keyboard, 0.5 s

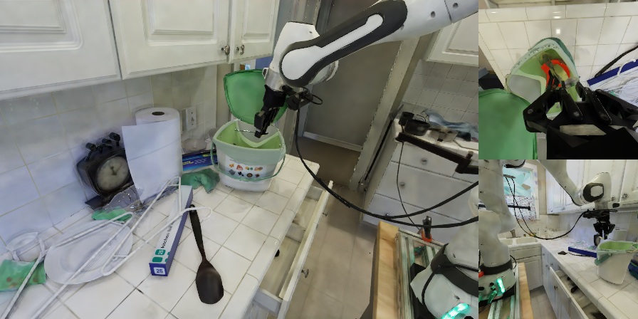R 97 322 745, -18 98 12, -55 0 -84, 31. Camera 586, 3 50 86, 100 -7 0

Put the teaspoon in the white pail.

> d6 f39 w35 i1 q13 l2 x30
